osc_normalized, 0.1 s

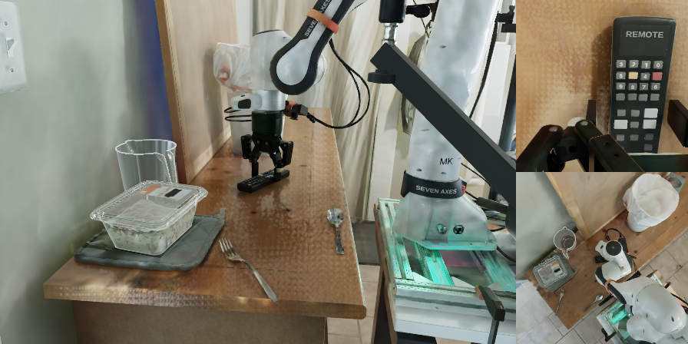R 388 -42 19, 0 0 -100, -90 43 0, 63. Camera 215 1003 356, 17 -94 -29, -98 -18 0

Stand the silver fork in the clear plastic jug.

[0.002, 0.001, 0.002, 0.000, 0.000, 0.000, -0.45]
